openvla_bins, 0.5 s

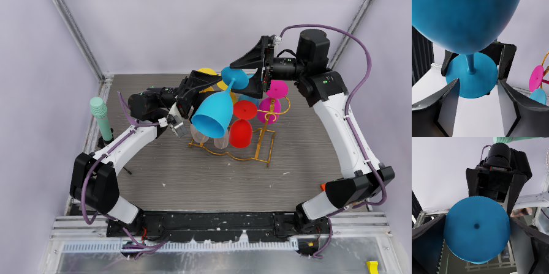R 78 -156 643, -98 -9 17, 10 56 82, 75. L 32 -127 649, 92 6 -38, 26 61 75, 46. Camera 965, -2 -50 -87

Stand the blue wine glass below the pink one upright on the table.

128 128 128 128 128 128 100 144 130 114 137 138 138 133
